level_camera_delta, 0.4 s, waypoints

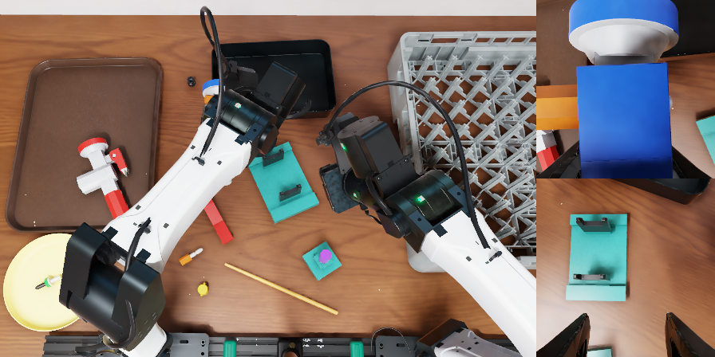R 110 701 261, -26 84 48, 91 4 42, 44. L -87 706 352, -37 79 49, 92 39 7, 37. Camera 898, 0 94 34, 100 0 0

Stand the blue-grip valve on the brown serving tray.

R429570411511451503501 L406504518473527542463
